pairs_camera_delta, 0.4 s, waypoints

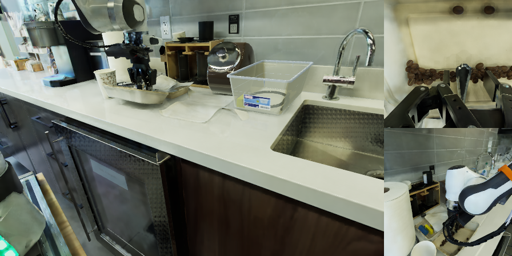R -185 -138 840, 4 91 41, -80 -22 57, 48. Camera 264, -6 -90 -43

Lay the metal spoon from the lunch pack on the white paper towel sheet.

position x=+3 y=+5 z=+0 rotation rx=+1.3 ry=+0.3 rz=-0.5 grip=-1
